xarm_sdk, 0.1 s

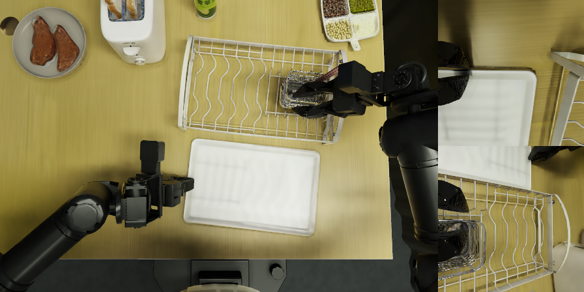R 468 -193 133, 6 64 -77, 99 -10 0, 25. L 269 90 17, 17 -33 -93, -10 -94 31, 9. Camera 301 -2 866, 8 0 -100, 0 -100 0
right.set_servo_cartesian([467.7, -193.3, 133.1, -180.0, -39.7, 84.1])
right.set_gripper_position(232)
left.set_servo_cartesian([269.2, 89.9, 16.7, 161.3, -11.2, -2.0])
left.set_gripper_position(83)

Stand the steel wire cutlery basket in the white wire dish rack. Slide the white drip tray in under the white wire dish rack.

right.set_servo_cartesian([467.5, -194.9, 138.8, -179.8, -39.7, 84.0])
right.set_gripper_position(241)
left.set_servo_cartesian([269.4, 90.2, 16.4, 161.4, -11.2, -2.0])
left.set_gripper_position(196)
